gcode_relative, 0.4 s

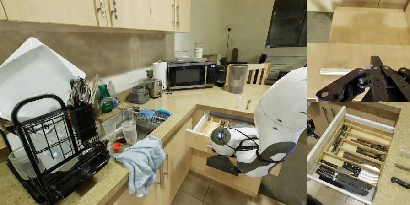R 483 -58 -93, 6 -66 -75, 99 13 -4, 0. Camera 324 675 498, 63 -69 -37, -75 -66 -6

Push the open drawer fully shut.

G91 G1 X0.7 Y-2.3 Z-3.3 A-0.3 B-0.2 C0.0 S0.0
